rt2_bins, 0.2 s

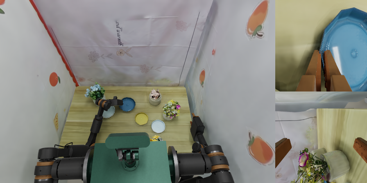R 349 -428 118, 92 0 -39, -39 2 -92, 72. L 551 120 30, 41 -39 -82, -16 -92 36, 3. Camera -141 -43 1209, 57 0 -83, -3 -100 -2

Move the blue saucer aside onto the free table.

0 128 128 128 128 128 128 0 128 128 125 128 128 128 255
